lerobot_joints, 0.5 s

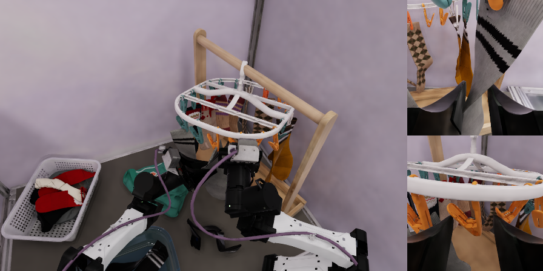R joints 49 55 58 42 71 -44, 268 -272 463, 87 -46 20, -47 -88 1, 50. L joints -48 117 91 50 40 -24, 303 -203 350, -1 -95 31, -99 5 13, 27. Camera -121 -16 1013, 62 -24 -74, -38 -93 -1
{"right_j1.pos": 48.9, "right_j2.pos": 54.5, "right_j3.pos": 57.8, "right_j4.pos": 42.3, "right_j5.pos": 71.3, "right_j6.pos": -44.2, "right_grip.pos": 58, "left_j1.pos": -48.3, "left_j2.pos": 117.5, "left_j3.pos": 91.4, "left_j4.pos": 50.4, "left_j5.pos": 40.4, "left_j6.pos": -23.7, "left_grip.pos": 31}

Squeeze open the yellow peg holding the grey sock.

{"right_j1.pos": 67.4, "right_j2.pos": 55.2, "right_j3.pos": 51.3, "right_j4.pos": 77.1, "right_j5.pos": 77.3, "right_j6.pos": -72.9, "right_grip.pos": 58, "left_j1.pos": -48.2, "left_j2.pos": 120.7, "left_j3.pos": 91.6, "left_j4.pos": 52.7, "left_j5.pos": 38.2, "left_j6.pos": -23.5, "left_grip.pos": 0}
